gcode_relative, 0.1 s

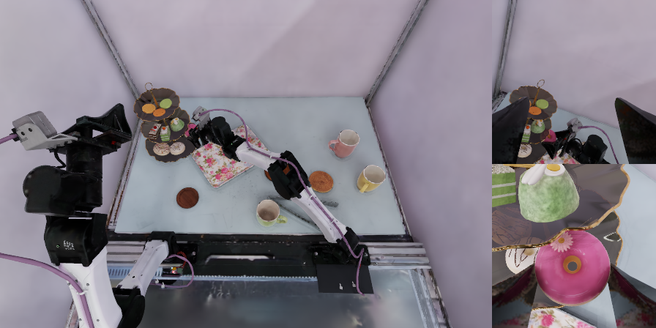R 478 256 106, 52 84 -16, 85 -52 0, 65. L 177 328 555, 95 17 26, 6 -93 37, 83. Camera -176 9 951, 51 2 -86, 1 -100 -2

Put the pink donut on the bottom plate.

T1 G91 G1 X0.2 Y0.2 Z-1.2 A0.0 B0.0 C0.0 S62.2
T2 G91 G1 X-0.1 Y0.8 Z0.1 A0.0 B0.0 C0.2 S83.8
